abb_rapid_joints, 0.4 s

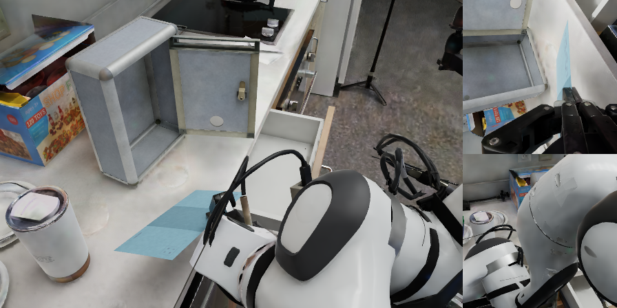R joints 6 9 35 -134 -89 121 46, 533 230 319, 75 -43 -50, -43 25 -87, 2. Camera 290 518 808, 43 -59 -68, -81 -59 0
MoveAbsJ [5.5,8.9,35.4,-134.0,-88.6,121.3,45.9], vmax, fine, tool0;
g_MoveTo 2.5;

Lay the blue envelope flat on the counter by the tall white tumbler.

MoveAbsJ [9.7,21.4,34.2,-122.3,-95.0,113.9,27.1], vmax, fine, tool0;
g_MoveTo 0.5;
